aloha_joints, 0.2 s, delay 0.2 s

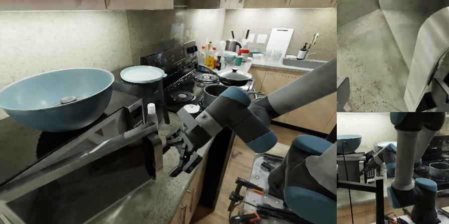R joints -183 -100 150 -174 -51 -43, 382 270 134, 46 60 -65, 79 -61 0, 85. Camera 197 555 533, 45 -72 -53, -85 -53 0
[-3.190, -1.744, 2.618, -3.039, -0.896, -0.748, 1.00]

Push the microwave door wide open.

[-3.286, -1.854, 2.653, -2.891, -0.841, -0.863, 0.82]
